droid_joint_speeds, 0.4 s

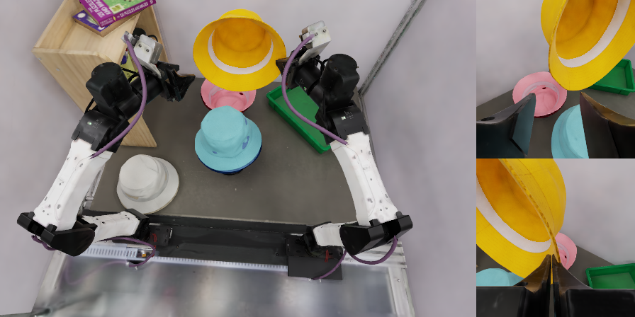R joints 20 77 94 -16 -14 -1, 385 -123 482, 82 57 2, 57 -82 1, 1. L joints -25 67 88 -19 11 0, 329 128 481, 83 -56 1, -56 -83 -1, 50. Camera -164 -47 958, 47 3 -88, 7 -100 0

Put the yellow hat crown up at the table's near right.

[0.00, -0.01, -0.01, 0.01, 0.00, 0.00, 1.00, 0.00, 0.00, 0.00, 0.00, 0.00, 0.00, 0.42]
